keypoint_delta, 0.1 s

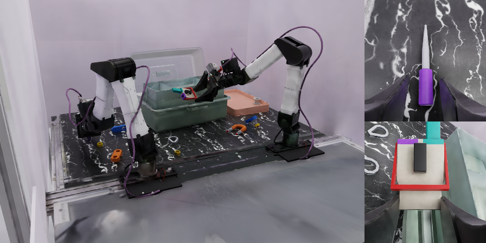R 59 406 1346, -94 18 -30, -35 -54 77, 49. L -418 555 1266, -41 33 85, 90 2 43, 41. Camera 583, 0 37 93, 100 0 0

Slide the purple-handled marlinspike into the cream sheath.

R500500500485477533515523466 L503507499502499502495501497
